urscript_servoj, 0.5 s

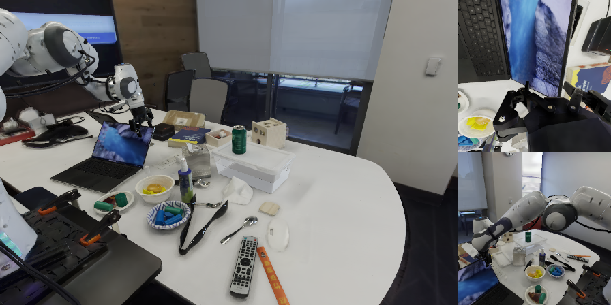R joints 34 67 -11 -62 8 137 105, 724 357 152, 17 1 -98, 97 17 17, 88. Camera -72 -651 614, 76 48 -43, 53 -85 -2
servoj([0.5994, 1.1656, -0.1982, -1.0794, 0.1347, 2.3856, 1.8285])
rq_move(0)

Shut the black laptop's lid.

servoj([0.6119, 1.1408, -0.1851, -1.1835, 0.1363, 2.4974, 1.8134])
